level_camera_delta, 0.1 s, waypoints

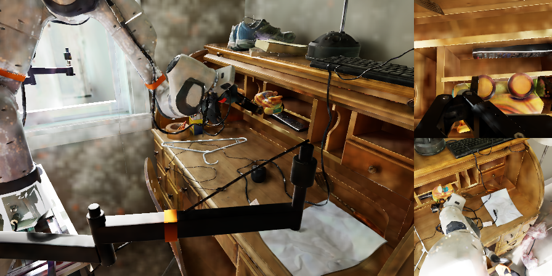R 175 311 944, 81 51 30, -32 -4 95, 71. Camera 751, 0 41 91, 100 0 0

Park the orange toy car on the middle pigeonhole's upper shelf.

R517509512498499502459
